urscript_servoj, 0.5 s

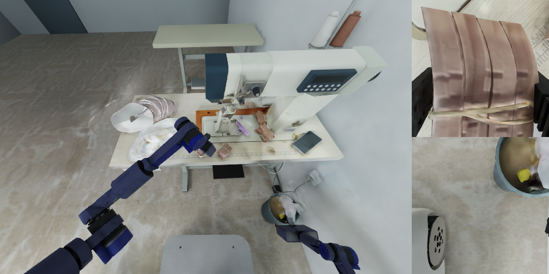R joints -94 76 100 -103 21 48 -9, 334 -435 -273, 32 -1 -95, 0 -100 1, 82. L joints 8 109 -44 -62 -20 88 -11, 650 9 54, 26 -23 -94, -67 -75 0, 48. Camera 297 1 653, 57 0 -82, 0 -100 0
servoj([-1.6441, 1.3303, 1.7454, -1.7897, 0.3683, 0.8324, -0.1515]) # right
rq_move(0) # right
servoj([0.1375, 1.9106, -0.7596, -1.0900, -0.3447, 1.5326, -0.1862]) # left
rq_move(105) # left

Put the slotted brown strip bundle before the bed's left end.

servoj([0.1628, 1.9044, -0.7485, -1.0661, -0.3401, 1.4836, -0.1716]) # left
rq_move(43) # left
